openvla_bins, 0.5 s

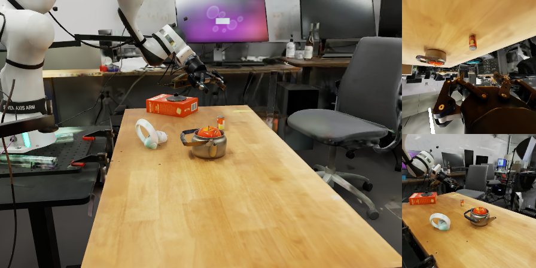R 61 -166 1362, 59 69 -42, 73 -23 64, 83. Camera 435, 0 -95 -33

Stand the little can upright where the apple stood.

128 128 128 128 128 128 255
